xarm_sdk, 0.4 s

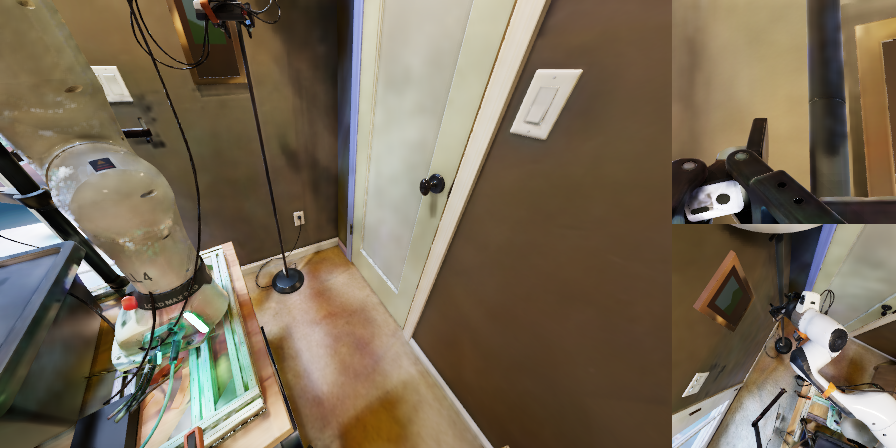R 627 -373 1316, 69 -37 -62, 47 88 -1, 68. Camera -419 -138 1221, 69 -41 -59, -52 -85 -1
arm.set_servo_cartesian([627.0, -372.9, 1316.3, -179.5, 51.8, 152.3])
arm.set_gripper_position(677)

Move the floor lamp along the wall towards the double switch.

arm.set_servo_cartesian([624.6, -371.1, 1319.9, -179.5, 51.7, 152.3])
arm.set_gripper_position(680)
